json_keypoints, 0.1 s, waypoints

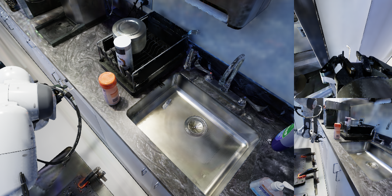R 380 604 -118, 91 18 -38, -39 4 -92, 49. Camera 227 -191 798, 40 36 -84, 68 -74 1
{"arm": {"points": [271.5, 582.1, -73.1, 393.9, 602.7, -86.7, 367.0, 605.2, -150.2]}}

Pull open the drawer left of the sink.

{"arm": {"points": [287.4, 591.1, -78.8, 409.7, 613.1, -92.4, 382.3, 615.0, -156.5]}}
